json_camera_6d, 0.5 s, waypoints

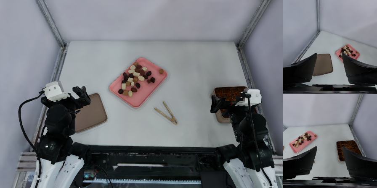R 342 12 774, -1 -83 55, 100 3 5, 89. L -275 -11 764, -20 -81 56, 95 -30 -8, 90. Camera 946, -1 -51 -86
{"right": {"position": [0.342, 0.012, 0.774], "rotation": [0.056, -0.551, -0.832, 0.998, 0.026, 0.049], "gripper": 0.089}, "left": {"position": [-0.275, -0.011, 0.764], "rotation": [-0.234, -0.512, -0.827, 0.951, -0.298, -0.085], "gripper": 0.090}}

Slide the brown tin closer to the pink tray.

{"right": {"position": [0.357, 0.001, 0.813], "rotation": [0.036, -0.711, -0.702, 0.999, 0.015, 0.036], "gripper": 0.070}, "left": {"position": [-0.275, -0.011, 0.764], "rotation": [-0.234, -0.512, -0.827, 0.951, -0.298, -0.085], "gripper": 0.090}}
